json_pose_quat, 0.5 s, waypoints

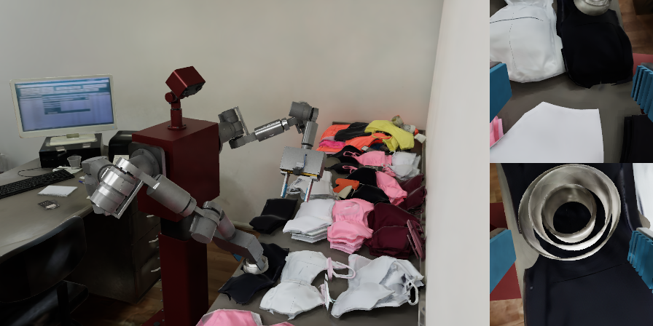R 358 -143 69, 5 57 -82, 100 -9 0, 74. L 388 113 199, 5 -57 -82, -100 -8 0, 74. Base. Camera 988 -1219 848, -48 81 -34, 86 51 0
{"right": {"position": [0.358, -0.143, 0.069], "rotation": [0.204, -0.703, -0.644, -0.221], "gripper": 0.074}, "left": {"position": [0.388, 0.113, 0.199], "rotation": [0.202, 0.702, -0.646, 0.220], "gripper": 0.074}, "base": [0.000, 0.000, 0.000]}

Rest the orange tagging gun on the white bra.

{"right": {"position": [0.360, -0.227, 0.148], "rotation": [0.187, -0.738, -0.606, -0.229]}, "base": [0.000, 0.000, 0.002]}
